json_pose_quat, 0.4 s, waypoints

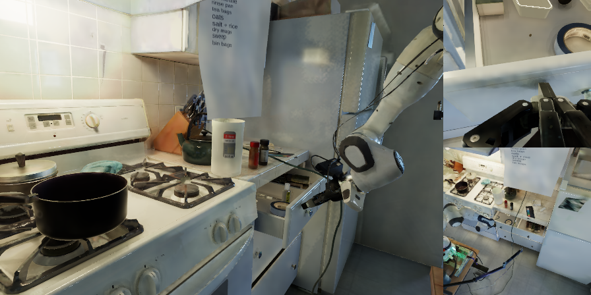R 512 -325 -75, 75 -12 -65, -15 -99 1, 0. Camera 248 643 317, 54 -82 -20, -83 -56 5
{"arm": {"position": [0.512, -0.325, -0.075], "rotation": [0.035, 0.905, -0.069, 0.419], "gripper": 0.000}}

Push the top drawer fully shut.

{"arm": {"position": [0.639, -0.326, -0.086], "rotation": [0.030, 0.905, -0.073, 0.419]}}
